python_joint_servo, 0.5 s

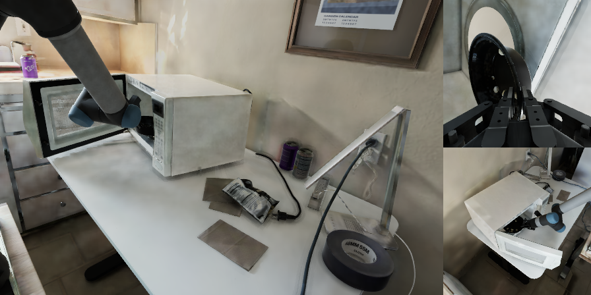R joints -153 -54 106 -184 -98 100, 605 423 137, 66 18 -72, -71 -17 -69, 10. Camera 51 -521 490, 71 59 -38, 67 -73 11
arm.servo_j([-2.665, -0.948, 1.846, -3.219, -1.714, 1.751])
arm.gripper.move(0.010)

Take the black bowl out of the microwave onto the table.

arm.servo_j([-2.785, -1.231, 2.111, -3.177, -1.376, 1.367])
arm.gripper.move(0.000)
